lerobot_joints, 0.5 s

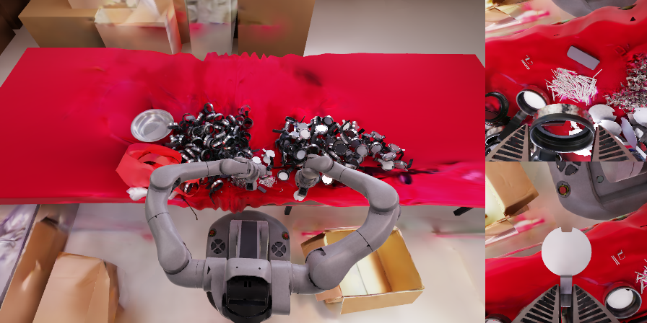R joints 39 -54 -142 -107 -15 21 53, 523 -270 125, 22 -6 -97, 28 96 1, 12. L joints -10 33 108 -102 35 -13 -44, 590 -66 137, 43 -34 -84, 21 94 -28, 72. Camera -147 3 1425, 53 3 -85, 5 -100 0
{"right_j1.pos": 39.2, "right_j2.pos": -53.9, "right_j3.pos": -142.5, "right_j4.pos": -107.2, "right_j5.pos": -15.2, "right_j6.pos": 20.6, "right_j7.pos": 52.6, "right_grip.pos": 10, "left_j1.pos": -9.6, "left_j2.pos": 32.8, "left_j3.pos": 108.3, "left_j4.pos": -101.6, "left_j5.pos": 35.4, "left_j6.pos": -13.3, "left_j7.pos": -44.5, "left_grip.pos": 60}

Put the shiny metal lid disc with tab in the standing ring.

{"right_j1.pos": 41.4, "right_j2.pos": -59.4, "right_j3.pos": -143.3, "right_j4.pos": -105.7, "right_j5.pos": -24.9, "right_j6.pos": 31.8, "right_j7.pos": 48.6, "right_grip.pos": 5, "left_j1.pos": -9.1, "left_j2.pos": 21.7, "left_j3.pos": 111.2, "left_j4.pos": -98.2, "left_j5.pos": 50.5, "left_j6.pos": -19.0, "left_j7.pos": -40.5, "left_grip.pos": 51}
